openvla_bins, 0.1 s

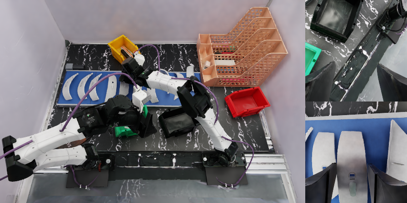R -147 -124 1067, -41 -25 88, 87 17 45, 45. L -12 93 781, 78 1 62, 56 41 -71, 65. Camera 946, 1 -49 -87

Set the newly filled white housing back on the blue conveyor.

128 128 128 128 128 128 2 126 128 130 133 121 139 188
